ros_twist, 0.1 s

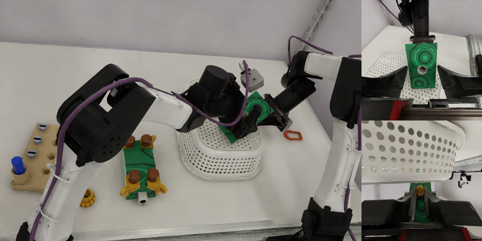R 322 -218 117, -23 69 -69, -95 -31 0, 22. L 312 -187 155, 29 -93 -23, -95 -30 0, 90. Camera -249 190 731, 66 -24 -71, -15 -97 19

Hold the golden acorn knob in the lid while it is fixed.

right_twist: {linear: {x: 0.000, y: 0.000, z: 0.000}, angular: {x: 0.00, y: 0.00, z: 0.00}}
right_gripper: {position: 0.000}
left_twist: {linear: {x: -0.030, y: 0.058, z: 0.061}, angular: {x: 0.03, y: 0.00, z: -0.05}}
left_gripper: {position: 0.091}
